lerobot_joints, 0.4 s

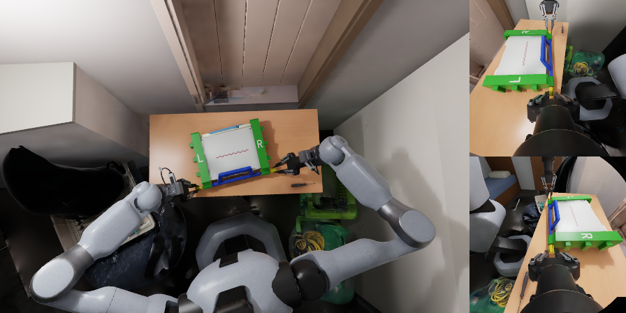R joints -138 -4 86 103 41 -2 -65, 352 -276 46, 4 64 -76, 100 -8 -1, 18. L joints 125 44 -72 -112 -63 19 31, 378 56 50, -4 -50 -86, -100 7 0, 14. Camera 284 -81 1363, 13 -4 -99, -31 -95 0
{"right_j1.pos": -137.5, "right_j2.pos": -4.2, "right_j3.pos": 86.3, "right_j4.pos": 102.5, "right_j5.pos": 40.6, "right_j6.pos": -2.3, "right_j7.pos": -64.8, "right_grip.pos": 21, "left_j1.pos": 125.1, "left_j2.pos": 43.6, "left_j3.pos": -72.4, "left_j4.pos": -112.2, "left_j5.pos": -63.2, "left_j6.pos": 18.8, "left_j7.pos": 30.7, "left_grip.pos": 15}

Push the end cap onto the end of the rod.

{"right_j1.pos": -137.4, "right_j2.pos": -4.3, "right_j3.pos": 86.5, "right_j4.pos": 103.4, "right_j5.pos": 41.7, "right_j6.pos": -2.5, "right_j7.pos": -64.2, "right_grip.pos": 0, "left_j1.pos": 125.6, "left_j2.pos": 43.8, "left_j3.pos": -73.4, "left_j4.pos": -112.4, "left_j5.pos": -63.9, "left_j6.pos": 18.0, "left_j7.pos": 30.1, "left_grip.pos": 0}
